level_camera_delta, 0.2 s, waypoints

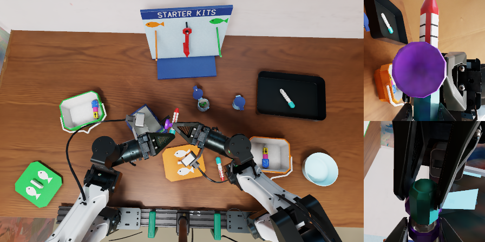R -17 639 148, -93 -5 37, -4 -97 -23, 20. L -39 646 116, 93 10 35, 19 -95 -24, 17. Camera 874, 0 97 25, 100 0 0

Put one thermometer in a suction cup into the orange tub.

R503499493501499500480 L497496509501498500483
